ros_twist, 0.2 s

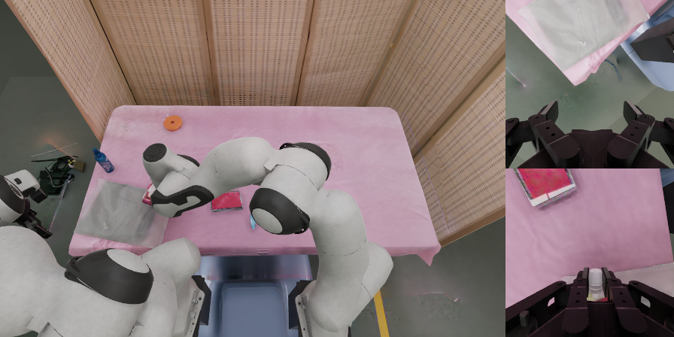R 316 295 93, 0 2 -100, -97 25 0, 16. L 132 616 291, 0 0 -100, -65 -76 0, 85. Camera -147 2 1131, 51 1 -86, 4 -100 2

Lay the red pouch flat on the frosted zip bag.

right_twist: {linear: {x: -0.041, y: 0.092, z: -0.001}, angular: {x: 0.03, y: 0.01, z: 0.11}}
right_gripper: {position: 0.000}
left_twist: {linear: {x: 0.000, y: 0.000, z: 0.000}, angular: {x: 0.00, y: 0.00, z: 0.00}}
left_gripper: {position: 0.085}
